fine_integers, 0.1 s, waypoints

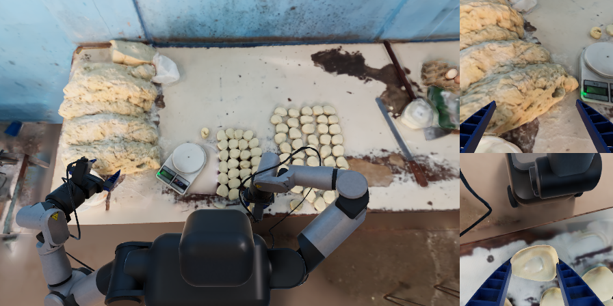R 213 -170 35, -29 5 -96, 18 98 -1, 53. L 338 409 186, 74 -31 -60, -39 -92 -1, 102. Camera 67 -46 1144, 33 -2 -95, -1 -100 2
21289,-17048,3470,-2559,-28338,-276,5287,33840,40914,18643,26156,-5444,13039,10220

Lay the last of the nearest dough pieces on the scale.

21485,-17020,4756,-2550,-28384,-389,5018,33840,40914,18643,26156,-5444,13039,10220
